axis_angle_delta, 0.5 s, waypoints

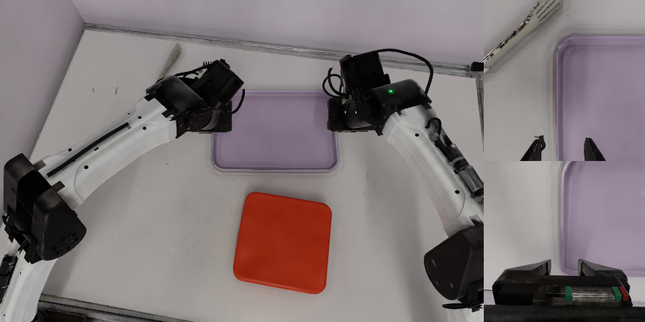R 527 -175 84, 39 6 -92, -15 99 0, 30. L 486 114 91, 45 2 -89, 11 -99 3, 30. Camera 131 -14 758, 36 7 -93, 15 -99 -1

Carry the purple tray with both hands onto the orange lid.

right position: 0.2 -0.3 0.2; rotation: -0.12 -0.34 -0.93 1.0; gripper: 3.0
left position: 0.3 0.6 -0.6; rotation: 0.88 -0.21 0.44 2.3; gripper: 3.0
